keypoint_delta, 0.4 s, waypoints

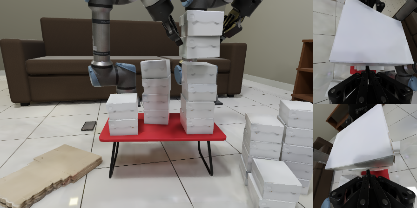R 80 -9 746, 51 73 46, 5 50 -86, 0. L 218 -12 755, -47 84 27, -7 -34 94, 1. Camera 569, 0 28 96, 100 -1 0

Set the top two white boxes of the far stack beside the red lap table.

R487498473505501493504496501 L486498467501501500500498508
